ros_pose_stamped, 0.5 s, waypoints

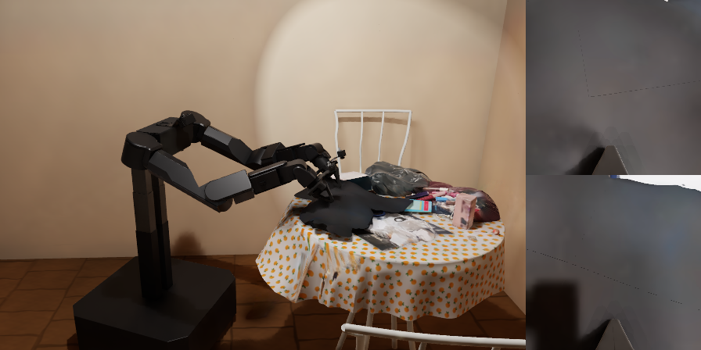R 832 -39 80, 69 18 -70, 26 -97 1, 0. L 828 101 90, 68 -22 -70, -22 -97 10, 0. Base. Camera 1206 -1694 792, -34 87 -34, 93 36 0
right_pose: {position: {x: 0.8316, y: -0.0389, z: 0.0799}, orientation: {x: -0.913, y: -0.123, z: -0.386, w: 0.048}}
right_gripper: {position: 0.0000}
left_pose: {position: {x: 0.8282, y: 0.1015, z: 0.0898}, orientation: {x: 0.917, y: -0.081, z: 0.380, w: 0.089}}
left_gripper: {position: 0.0000}
base: {forward: 0.0000, left: 0.0000, turn_left: 0.000}

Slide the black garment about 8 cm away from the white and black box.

right_pose: {position: {x: 0.8353, y: -0.0336, z: 0.0674}, orientation: {x: -0.915, y: -0.126, z: -0.379, w: 0.051}}
left_pose: {position: {x: 0.8327, y: 0.0923, z: 0.0776}, orientation: {x: 0.919, y: -0.081, z: 0.374, w: 0.096}}
